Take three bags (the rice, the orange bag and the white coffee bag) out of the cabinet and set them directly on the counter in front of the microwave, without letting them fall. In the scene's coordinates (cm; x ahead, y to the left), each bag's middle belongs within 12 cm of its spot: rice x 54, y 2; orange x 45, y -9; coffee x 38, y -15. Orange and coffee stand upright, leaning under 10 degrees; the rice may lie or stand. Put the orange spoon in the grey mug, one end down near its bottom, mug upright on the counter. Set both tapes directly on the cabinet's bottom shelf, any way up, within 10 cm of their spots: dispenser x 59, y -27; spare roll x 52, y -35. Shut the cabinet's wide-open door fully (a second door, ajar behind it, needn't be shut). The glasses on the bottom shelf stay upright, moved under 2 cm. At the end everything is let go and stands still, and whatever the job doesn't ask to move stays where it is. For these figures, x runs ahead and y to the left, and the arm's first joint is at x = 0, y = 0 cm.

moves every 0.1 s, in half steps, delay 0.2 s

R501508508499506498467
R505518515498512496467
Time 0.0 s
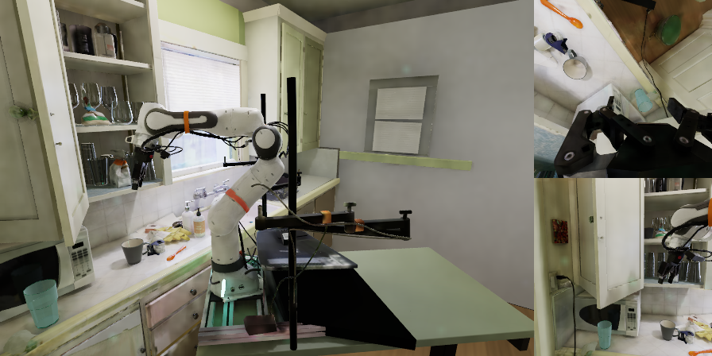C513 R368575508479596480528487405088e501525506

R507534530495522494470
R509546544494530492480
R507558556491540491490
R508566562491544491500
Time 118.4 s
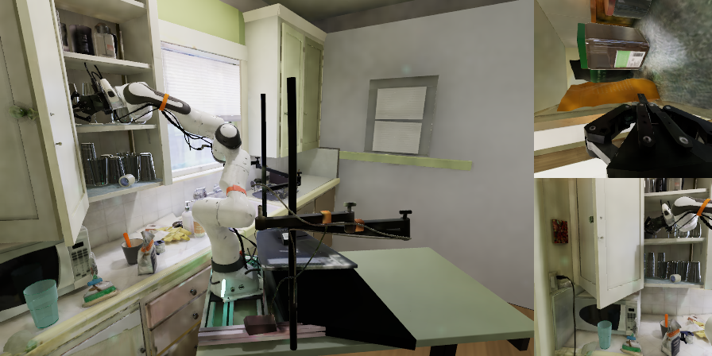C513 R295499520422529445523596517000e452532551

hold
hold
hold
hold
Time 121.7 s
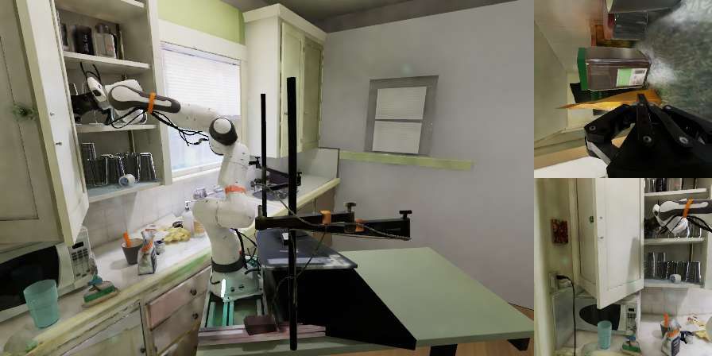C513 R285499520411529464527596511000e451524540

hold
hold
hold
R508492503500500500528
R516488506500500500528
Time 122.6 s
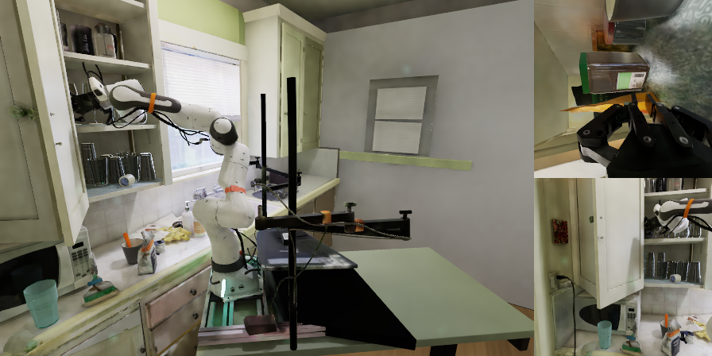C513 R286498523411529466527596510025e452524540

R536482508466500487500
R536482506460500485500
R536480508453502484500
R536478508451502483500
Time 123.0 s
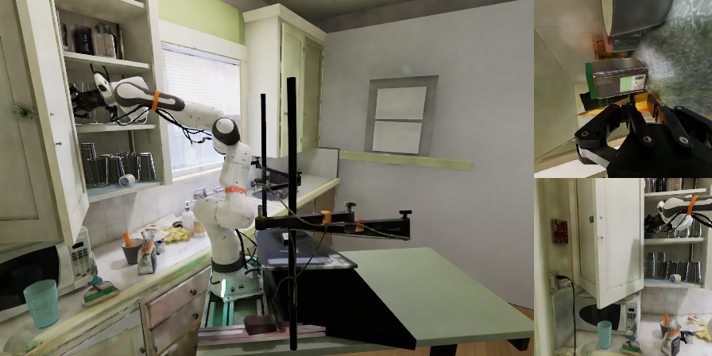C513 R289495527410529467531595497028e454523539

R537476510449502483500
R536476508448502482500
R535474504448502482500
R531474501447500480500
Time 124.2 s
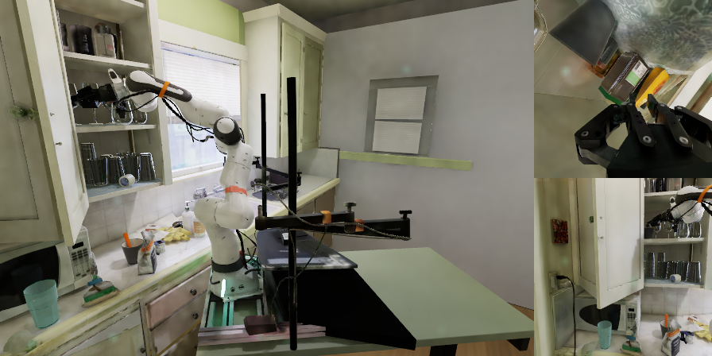C513 R295487533414525456550554433028e455523539

R483464468452482480500
R483464468454482481500
R487466471458482484500
R488468473460482485500
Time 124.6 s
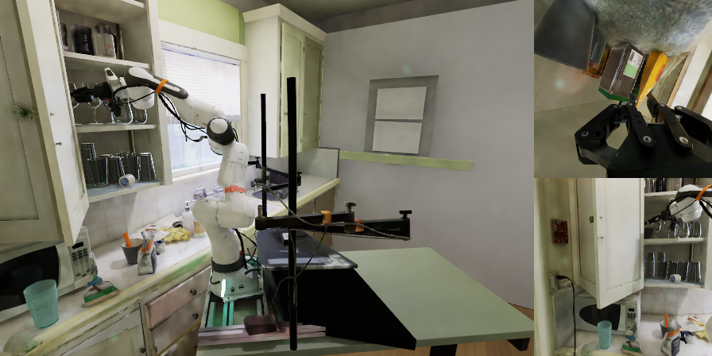C513 R292484531419522446558530424028e449524539

R491472475466484487500
R495476478468484488500
R498482481474484492500
R499486483480486494500
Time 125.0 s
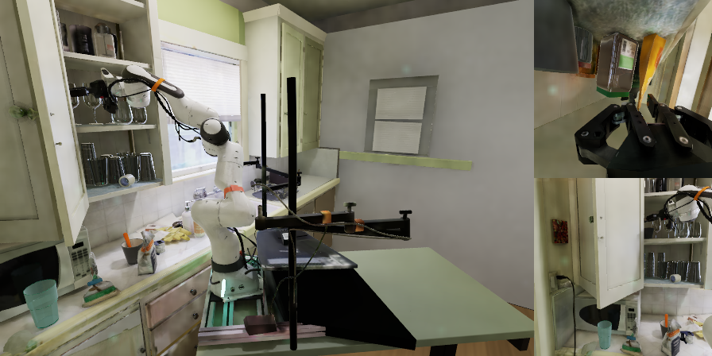C513 R289480528422517439563511423028e442525540

R503492488485486496500
R506496489488488499500
R507498492491488500500
R507500492494488501500
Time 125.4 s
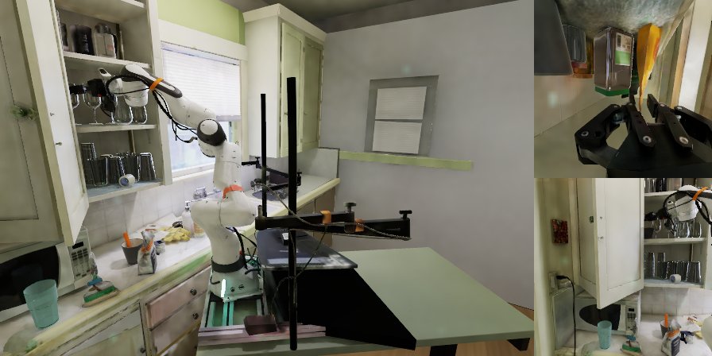C513 R288479526424515437564502423028e439526539

R507500492495488502500
R507502492495488502500
R506502493496490502500
R503502497499492503500
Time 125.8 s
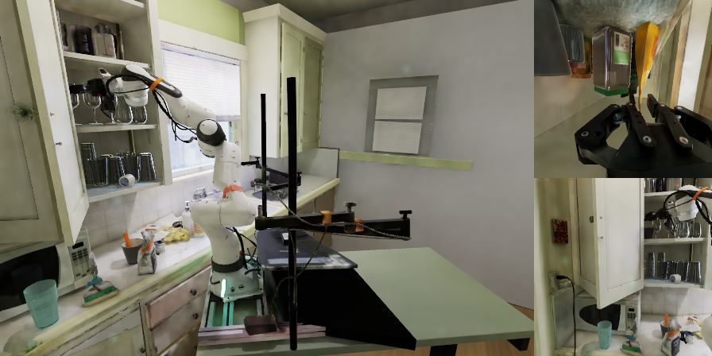C513 R288478526425515436565500424028e438526540

hold
hold
hold
hold
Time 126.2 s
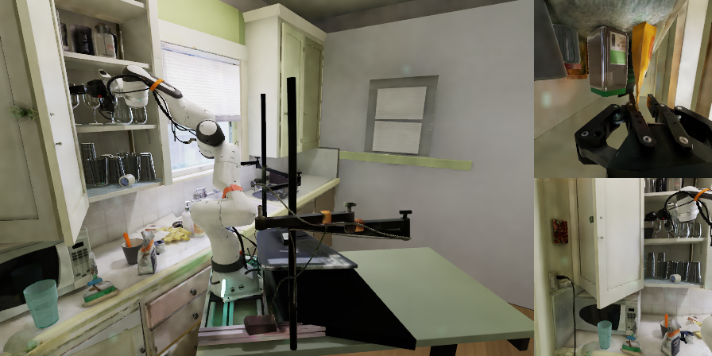C513 R289479526427513432568499427028e437527541

hold
hold
hold
R493502494
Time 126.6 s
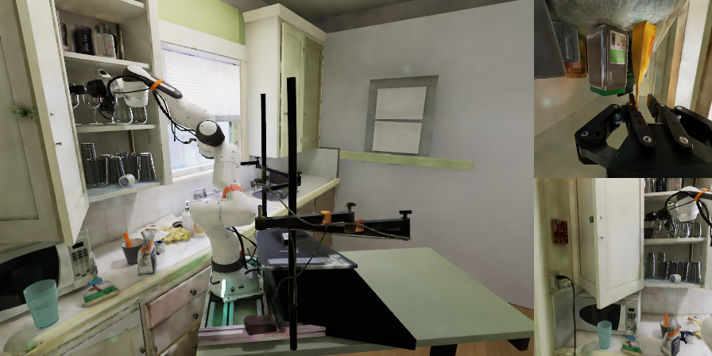C513 R289478525428513432568500427028e437527541

R488502488500500500500
R479504483500498500500
R473506479502496499500
R471504480
R471504480502496499500
R475504483502496499500
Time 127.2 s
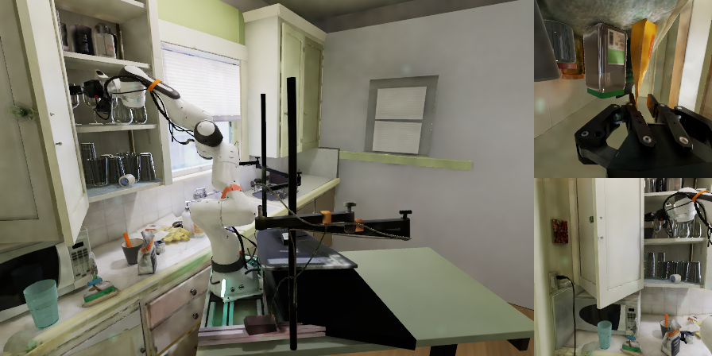C513 R286479522429513431570500428028e434528540

R479506487502496499500
R484506494
R488506497502498499500
R488506497501498497500
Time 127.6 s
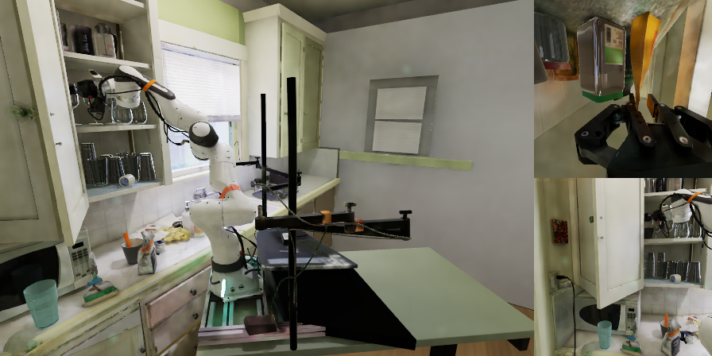C513 R283479519431512429572500430028e430529539

R488508497
R488508497501498497500
R487508495
R490508498
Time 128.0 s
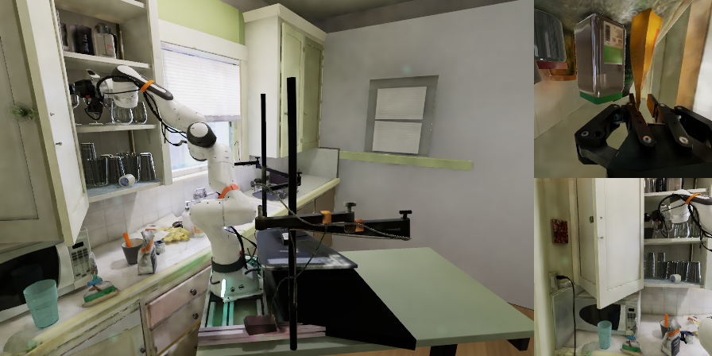C513 R282479517432512428573500432028e427530539

R493508499
R494508501
R496508500
R496508500
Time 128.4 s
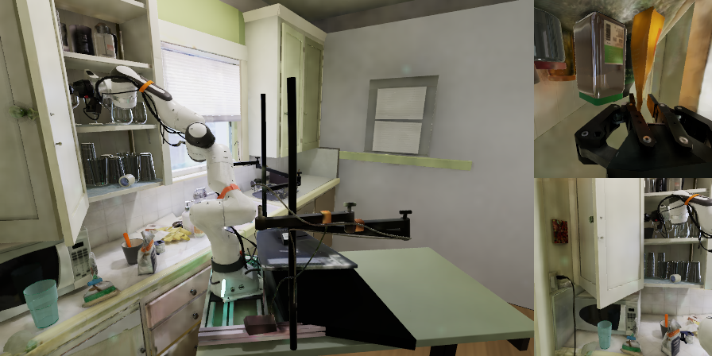C513 R281479517433512427573500432028e426530539

R496508500
R496506502
R498504501
hold
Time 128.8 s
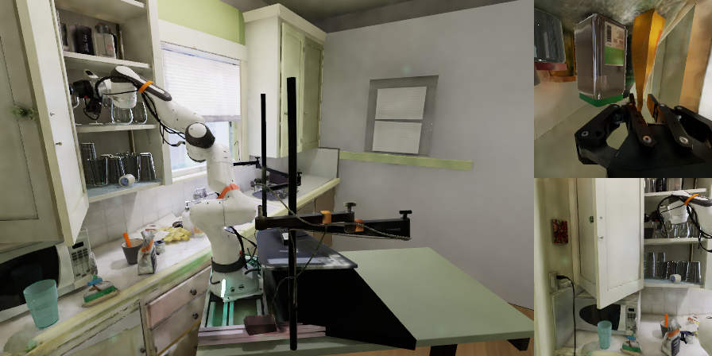C513 R280480517432513427573501432028e426530539

hold
hold
hold
hold
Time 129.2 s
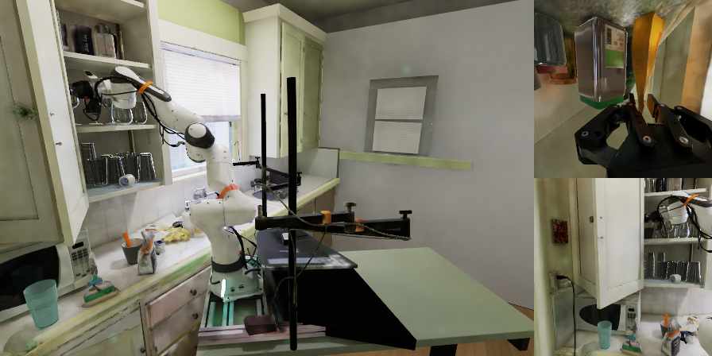C513 R280480517432514428573500432028e425531539

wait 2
R502498499500498500472
R500498500500498500472
R500498500500498500476
R498500501500498500486
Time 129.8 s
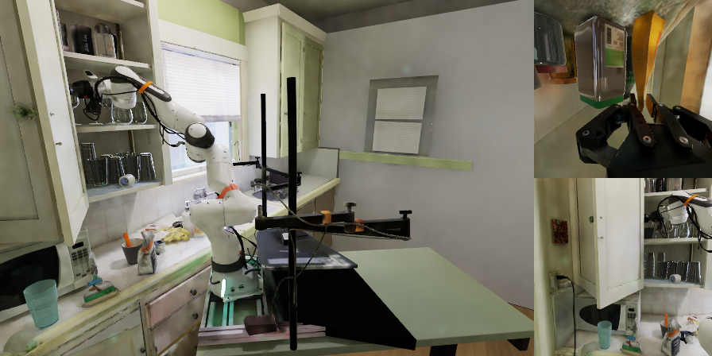C513 R280480517433514427573500432019e425531539

R498500501500500500494
R498500501500500500495
R498500501500500500495
hold
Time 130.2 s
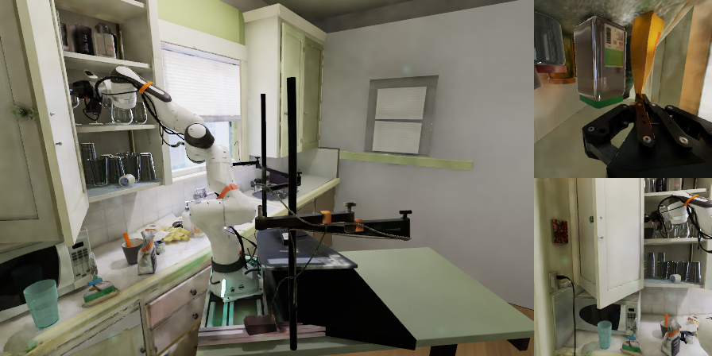C513 R280480517433514427574499433005e425531539

hold
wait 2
R501494502
R503488503
R507482506500502500495
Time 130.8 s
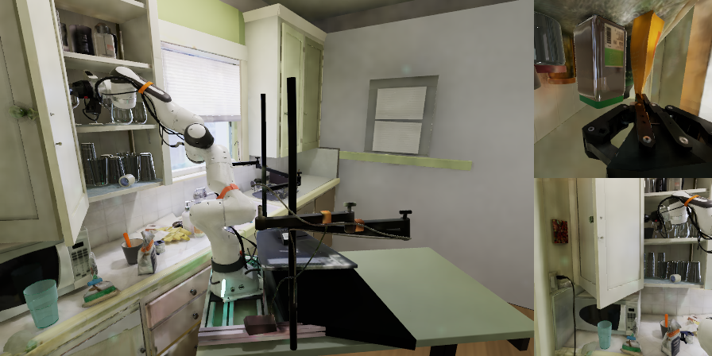C513 R280480517433514427574499433005e424531539

R510476508498504501495
R516480512496506502495
R524486514494506501495
R532488518490510502495
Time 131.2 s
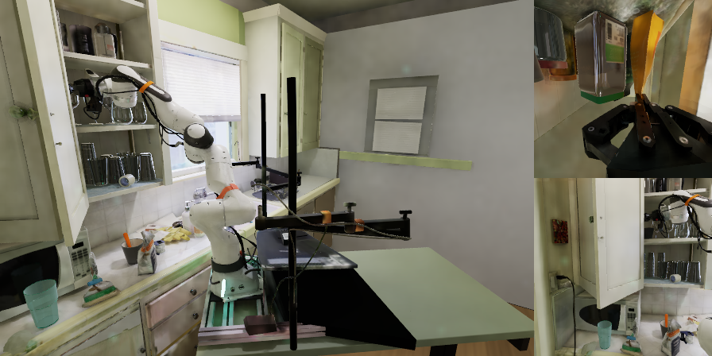C513 R281478518433513427574499432005e424531539

R535492519486512502495
R538498522486516502495
R538504520486518504495
R540506521487522506495
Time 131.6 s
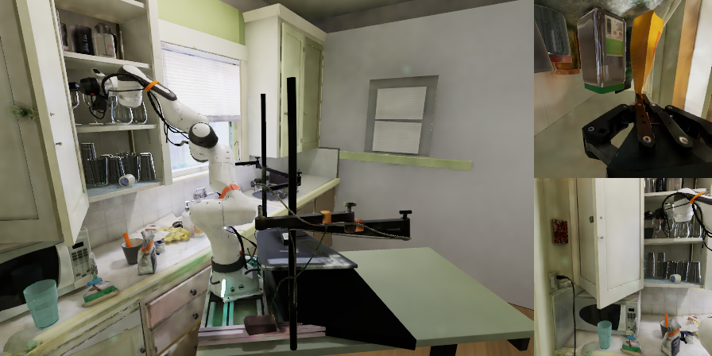C513 R285475522431508428572496430005e430530541

R540508521491526509495
R542510525492532510495
R543510527492534510495
R545510528493538510495
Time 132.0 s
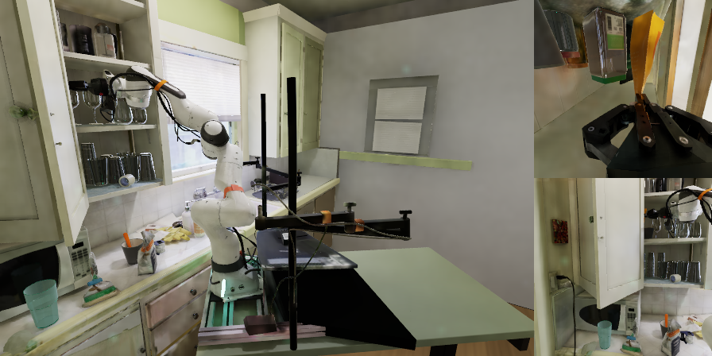C513 R291472528424501435565493424005e443528543

R549510531495540509495
R552510534500544504495
R553510535504548498495
R548512533505548491495
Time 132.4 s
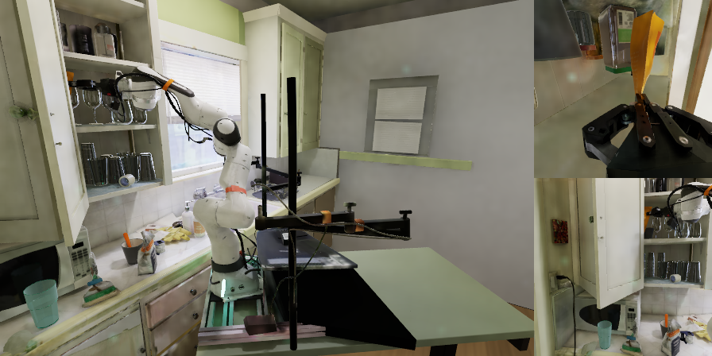C513 R297470534413495451549492413005e456525541

R537516534508550483495
R527524532510550478495
R521528532511548475495
R533530529511546475495
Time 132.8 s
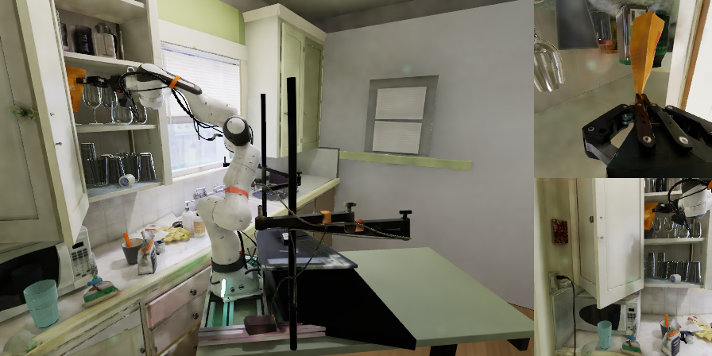C513 R306466539405497469531493405005e467521533

R547532527509544476495
R566532516507536481495
R579534506504530485495
R576536499504520489495
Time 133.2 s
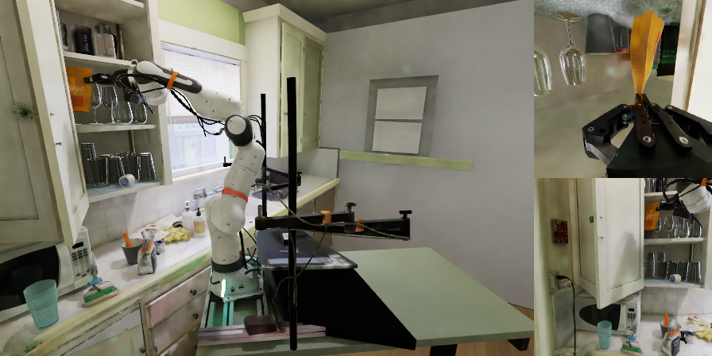C513 R313466542401508489511495401005e474517519

R585540488503512492495
R594540480502508495495
R600542473502506495495
R604542469502504495495
